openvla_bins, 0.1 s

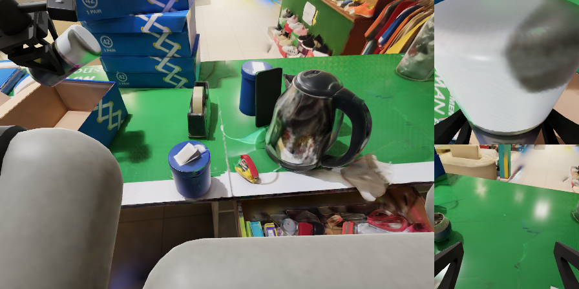R 607 -155 420, -40 -44 80, 91 -30 29, 89. L -347 -184 467, 13 35 93, 29 88 -38, 63. Base. Camera 445, 0 -67 -74

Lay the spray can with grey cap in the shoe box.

128 128 128 128 128 128 253 120 131 125 124 128 143 160 128 128 128
